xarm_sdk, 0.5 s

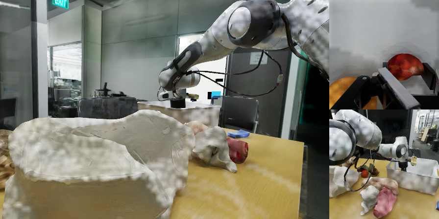R 685 -274 33, -2 -17 -99, -100 -2 3, 55. Camera 74 472 254, 69 -71 -12, -71 -70 6
arm.set_servo_cartesian([685.3, -274.2, 33.3, 178.5, -9.7, -88.4])
arm.set_gripper_position(523)

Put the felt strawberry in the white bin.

arm.set_servo_cartesian([685.6, -275.2, 25.6, 179.9, -9.9, -89.7])
arm.set_gripper_position(633)
